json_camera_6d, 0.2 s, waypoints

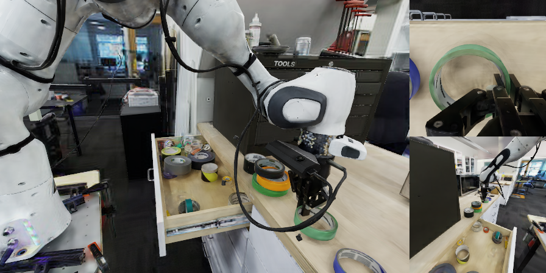R 257 188 518, -3 94 33, -26 -33 91, 9. Camera 388, 2 -93 -36
{"arm": {"position": [0.257, 0.188, 0.518], "rotation": [-0.966, 0.062, -0.252, -0.258, -0.326, 0.910], "gripper": 0.009}}

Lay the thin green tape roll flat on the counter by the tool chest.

{"arm": {"position": [0.261, 0.193, 0.523], "rotation": [-0.964, 0.069, -0.259, -0.266, -0.349, 0.899], "gripper": 0.000}}
